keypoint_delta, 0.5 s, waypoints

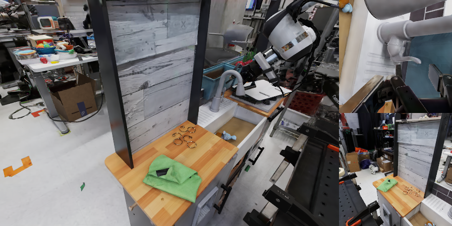R 315 330 746, -66 74 13, -65 -65 39, 45. Camera 449, 2 56 83, 100 -4 0

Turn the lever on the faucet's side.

R498505499499499497499499499
